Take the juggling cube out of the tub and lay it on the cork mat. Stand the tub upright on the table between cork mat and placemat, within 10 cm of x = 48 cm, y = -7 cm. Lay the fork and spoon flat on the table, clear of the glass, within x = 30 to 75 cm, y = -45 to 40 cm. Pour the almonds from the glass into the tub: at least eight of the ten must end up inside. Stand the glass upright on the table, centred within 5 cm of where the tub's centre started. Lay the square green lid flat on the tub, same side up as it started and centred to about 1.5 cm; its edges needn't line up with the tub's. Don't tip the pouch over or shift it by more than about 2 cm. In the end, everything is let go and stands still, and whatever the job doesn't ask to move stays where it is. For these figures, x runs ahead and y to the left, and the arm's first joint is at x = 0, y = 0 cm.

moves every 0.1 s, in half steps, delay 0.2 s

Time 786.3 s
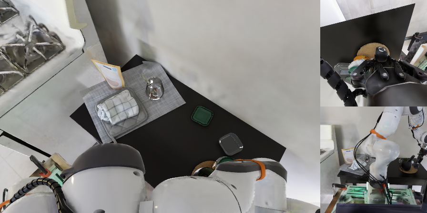C563 R561709260470593519424489436036e482578246

R509500514507498493490
R511500516507500493490
R513502517507500493490
R515506517508500491490
R515508517508498491490
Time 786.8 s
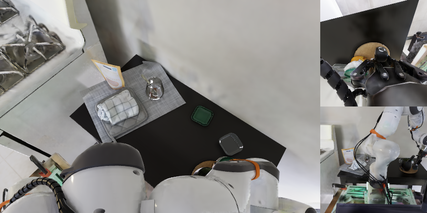C563 R558712261470593519424489435036e482578246

R515504515507498493490
R516498513507498493490
R516496513507500493490
R516496513507500493490
R516496513507500493490
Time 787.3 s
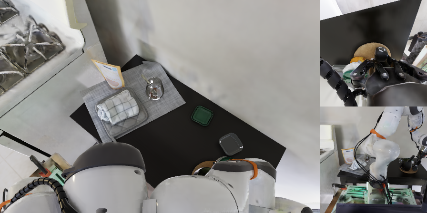C563 R558714261471594520424490435036e483579246

R516496513507500493490
R516496513505500493490
R516496513505500493490
R514496511505500495490
R513496509505500495490
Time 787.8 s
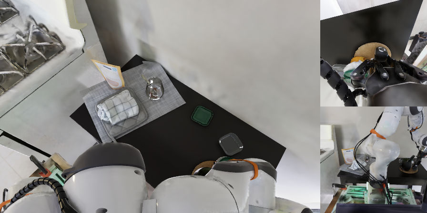C563 R558714262471594521424491435036e483579246

R509496506
R506496501
hold
R498496498
R497496495
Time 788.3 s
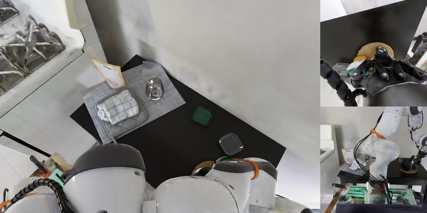C563 R560714264474594523424495435036e483579246

R496496497
R496496497
R496496499
R496496499
R496496499
R496496499
R496496499
R496496499
R498496500
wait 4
R500498498498498500530
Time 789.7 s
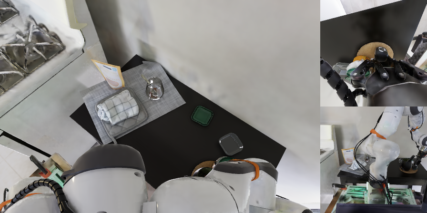C563 R560714263473594523424494435036e483579246

R501500496498498500530
R510474490498498500530
R518446483498500500522
R539408479498500500513
R556380477
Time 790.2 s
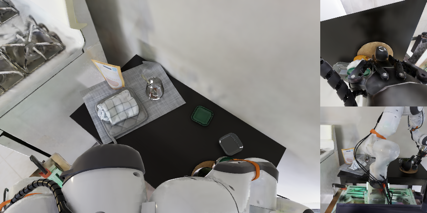C563 R560712263473594523425494435057e482578245

R578384506
R597398534496506499500
R585440566493508496500
R571480586491508494500
R554510598489508492500
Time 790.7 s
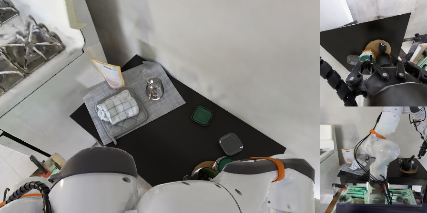C563 R570692262474594524425496434066e480575244

R537524579491508494500
R536530577489508492500
R537530579488510487500
R540530588489512484500
R534528576491510486500
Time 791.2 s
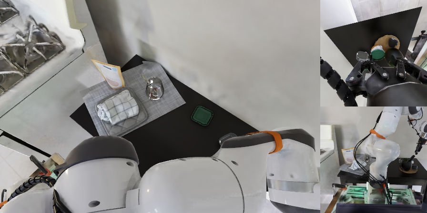C563 R577687278479595521424497436066e481578249

R531534580491510486500
R533540580491512486500
R535544589491514484500
R532542576493512486500
R531546578493510486500
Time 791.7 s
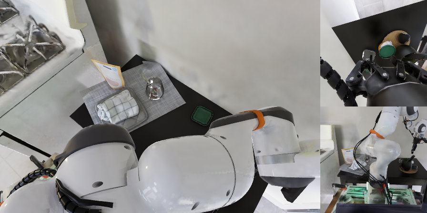C563 R580689292486598517421500438066e481579255

R533550580491510486500
R535556589491512484500
R532550576493510486500
R532560576493510486500
R532566574493510484500
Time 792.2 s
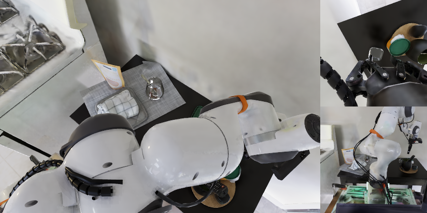C563 R582694306493599513419503441066e482583261

R534572574493512484500
R530582563495510487500
R529584549496508489500
R528580534496508491500
R528568524498508491500
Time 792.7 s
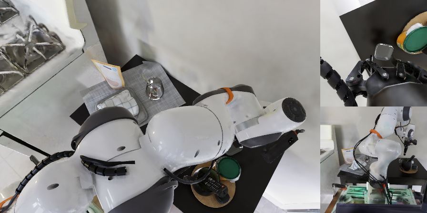C563 R584704318499599510418505443066e484589267

R525558519498506491500
R521550516498506491500
R520544514499506494500
R518542514499506494500
R518540514499506494500
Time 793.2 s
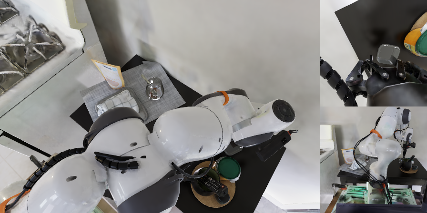C563 R585713320501600509417506444066e487594270

R516540513499506494500
R516540513499506494500
R514536513499504494500
R514530513499504494500
R514524513499504494500
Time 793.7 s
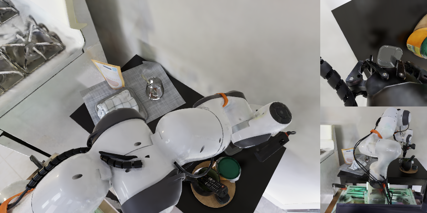C563 R585716320501600509417506444066e488597271

R514520513499504494500
R513518515499504494500
R513520515499504496500
R510518512
R509514508
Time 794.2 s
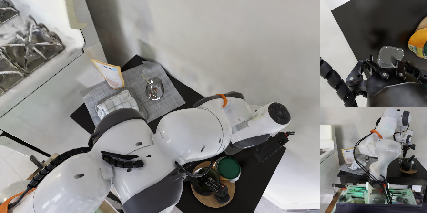C563 R586718321502600509417507445066e488598271

R507508504
R504502499
R503496496
R501496496
R499496496
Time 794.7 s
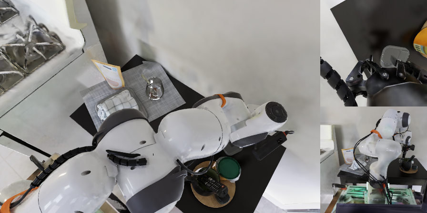C563 R587720322504600509416508446066e489600272

R497498495
R497498495
R495498495
R495498497
R495498497
R495498497
R495498497
R495498497
R495498497
R495498497
R494498499
R496496499
R496496499
R498496500
R498498500
hold
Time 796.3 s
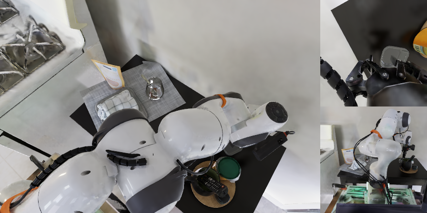C563 R587720322504600508416508446066e489600272

hold
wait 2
R500498500502500500460
R500498500502500500460
R500496500502500500460
R500496502502500500460
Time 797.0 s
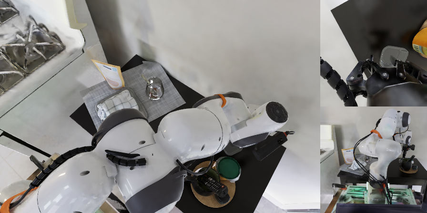C563 R587720322503600508416507446058e489600272

R499498504502500500460
R497498504502500500466
R497498504502500500476
R497498504502500500486
R499470506500500500495
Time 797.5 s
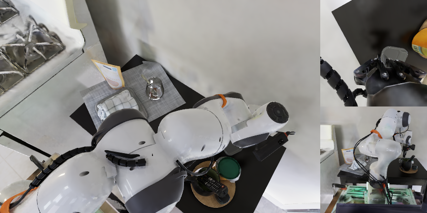C563 R587719321504600508416507446009e489599272

R497446505
R474438519500496502500
R451440531498492502500
R429450541496488501498
R412466540495486503498
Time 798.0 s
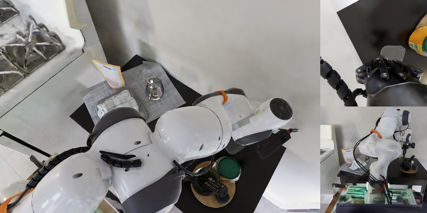C563 R586713323503600509417508445002e487596271

R405478536493486503498
R402486529493488503498
R427490516494492501498
R427494506494492501498
R425498497494492501498
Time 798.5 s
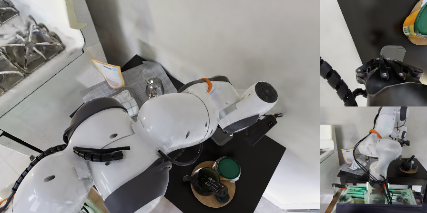C563 R571707331499600508422504437002e480587272

R416502493496490501498
R434500495496492497498
R432502492496490497498
R429502490497488495498
R420504490498486498498
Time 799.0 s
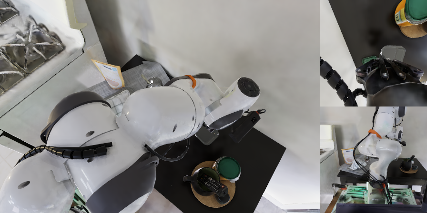C563 R557707332495600504426499432002e475581272

R438502492499490496498
R435502491499488496498
R433502491499486496498
R422504491498486498498
R440502494501488496498
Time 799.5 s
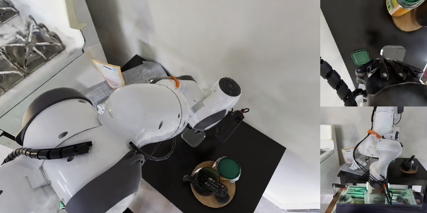C563 R541709330492600501432495427002e469575270

R450510494501488496498
R462516494501490496498
R468520496501490496498
R476520499501492494498
R487514504501494494498
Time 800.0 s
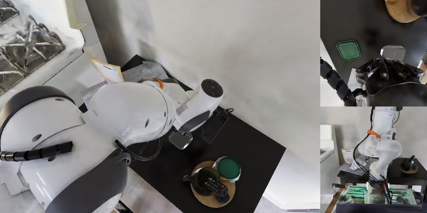C563 R527711328490599499437493423002e464571268

R497514505503496495498
R507514507503498495498
R513516509504498493498
R516520509503498495498
R516522511503498495498
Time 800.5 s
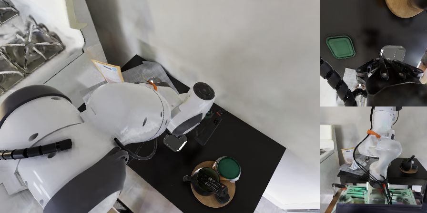C563 R522715327490599498439492421002e464571269

R518526514503498495498
R520524514503498495498
R520522514503498495498
R522516515503498495498
R522514515503498495498
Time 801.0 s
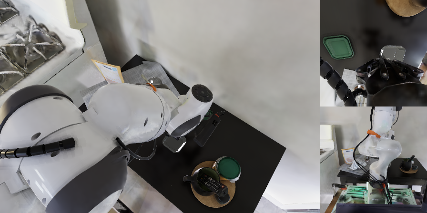C563 R521717326490599498439492421002e464572269

R522512515503498495498
R522512515503498495498
R518510512
R515508509
R511504508
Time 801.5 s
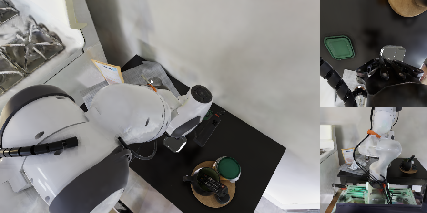C563 R522718327491600499440494421002e465572270

R509502506
R505500503
hold
R501498496
R499498496
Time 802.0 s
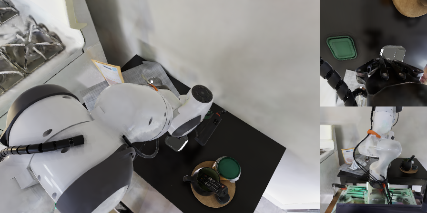C563 R524719328492600499440495420002e466573271

R499498496
R499498496
R496498497
R496498497
R496498497
R496498497
R496498497
R496498497
R496498497
R496498497
R496498497
R496498497
R496496497500500500540
R498496498500500500540
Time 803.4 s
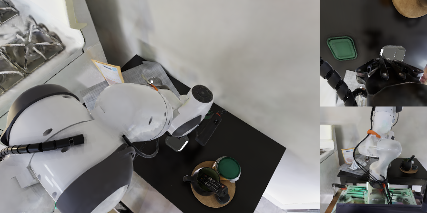C563 R524719328492600499440495420002e465573271

R498470498500500500540
R498444500500500500532
R484410517502498500523
R471386535504496501514
R446386565506494501505
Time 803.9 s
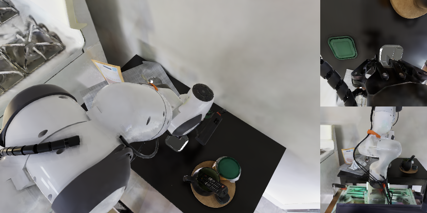C563 R524716328492600499440494420036e464572270

R427396587509492504500
R414410603511492504500
R411420609511494506500
R415424609511494508500
R418422612511496508500
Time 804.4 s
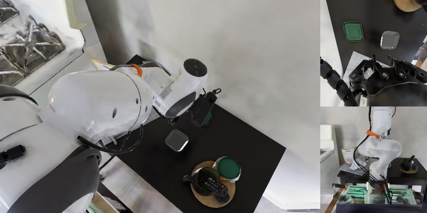C563 R514696340492600502447497416046e454565265

R429430602511496508500
R438438594511498508500
R444446585511498508500
R463464562507502505500
R461466564507502505500
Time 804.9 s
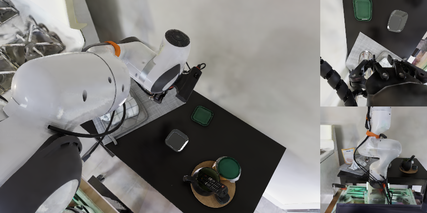C563 R500684357489599506453500412046e449563265

R456464567509500508500
R447458579511498508500
R458466565509500508500
R456474569509498508500
R452480574510496510500
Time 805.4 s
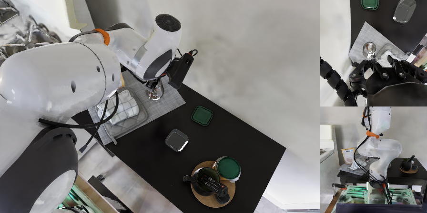C563 R492677367487599510457503410046e447563266

R446482585512492511500
R448514585514492513500
R456542579512490513500
R473550564510494510500
R489560553511496508500
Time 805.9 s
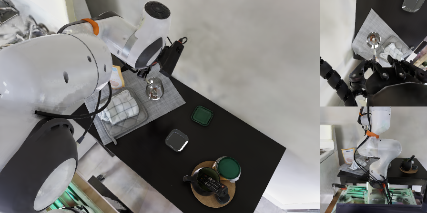C563 R483673377484598513462506408046e446563268

R499558545509500506500
R501552537509502504500
R501538535509502504500
R500534533507502504500
R500528531507502504500
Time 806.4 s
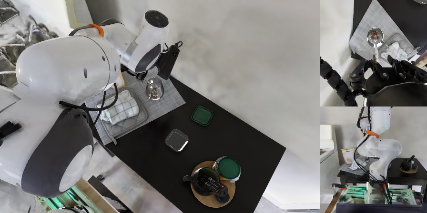C563 R480683381481597514464506407046e449567273

R500528529507502504500
R500528529508502502500
R500528529508502502500
R501528527508502502500
R501526525508502502500
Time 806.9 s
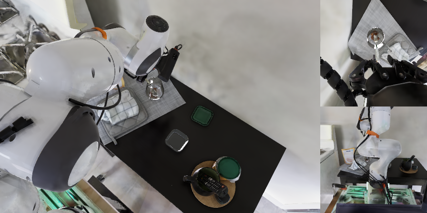C563 R480687381481597514464506407046e451568275

R501522525508502502500
R502516523508502502500
R502512523508500502500
R500508520508500502500
R500508520506502501500
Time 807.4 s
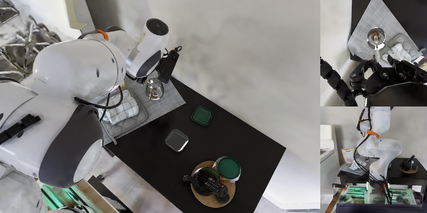C563 R480690382481597514464507407046e452569276

R500508520506502501500
R500508518505502503500
R499506514
R502502511
R503498507
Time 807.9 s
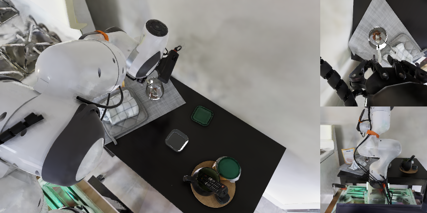C563 R480691384481597516464508407046e452570277

R503496505
R502496502
hold
hold
hold
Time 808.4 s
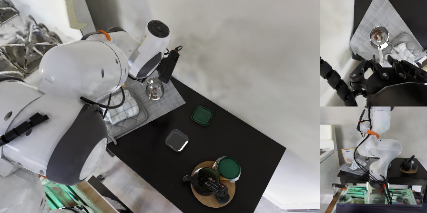C563 R480691385480596518463509407046e453570277

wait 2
R498500498498500500460
R498498498498500500460
R498498498498500500460
R498496498498500500467
R500496498498500500476
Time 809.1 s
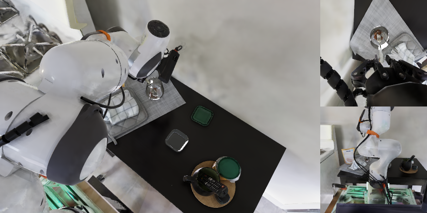C563 R480691385480596518463509407028e453570277

R500496498500500500484
R500468498500500500484
R500442500500500500484
R500396498
R501360496
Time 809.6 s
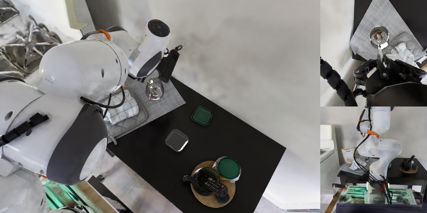C563 R480690385480596517464509407015e452570277

R500336492
R498328489
R498352481493518495490
R499378473487530491490
R503426466480542488490
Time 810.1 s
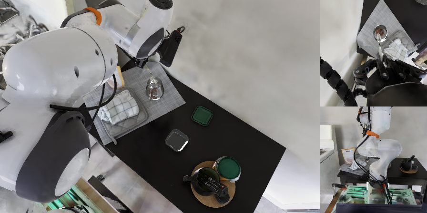C563 R481665386479596517465510407015e448565271

R508464461477546483490
R510490461475550483490
R512500460473552480490
R517508448473554480490
R520512439474554478490
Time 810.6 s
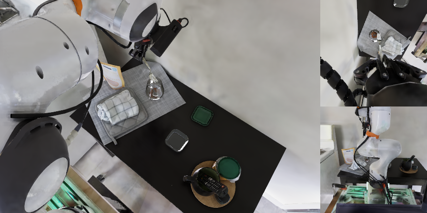C563 R481653382488599510445502416015e443562266

R523522425478548479490
R524534413481544482490
R523540407483538482490
R522544400487532485490
R522546402489526484490
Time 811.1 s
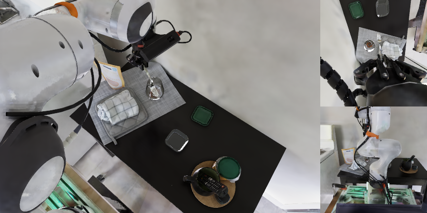C563 R483658372497600497425496434015e442561266

R522548402493524484490
R519534424497518485490
R519536424498516487490
R522538423498516487490
R524546413499516485490
